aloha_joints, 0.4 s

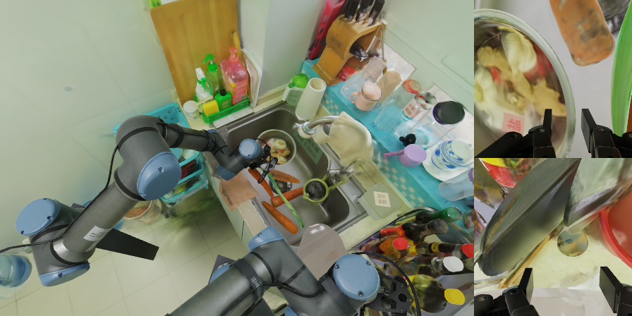R joints -126 -54 -145 -54 69 51, 100 -654 176, 0 -44 -90, -100 0 0, 65. L joints -128 -150 -82 -14 95 77, 570 -272 -130, 36 -17 -92, -83 38 -40, 30. Camera 26 -315 945, 43 14 -89, 31 -95 0
[-2.231, -2.619, -1.439, -0.249, 1.660, 1.350, 0.34, -2.192, -0.945, -2.534, -0.951, 1.208, 0.884, 0.74]

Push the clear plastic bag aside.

[-2.235, -2.557, -1.483, -0.265, 1.662, 1.346, 0.35, -2.192, -0.945, -2.534, -0.951, 1.208, 0.884, 0.74]
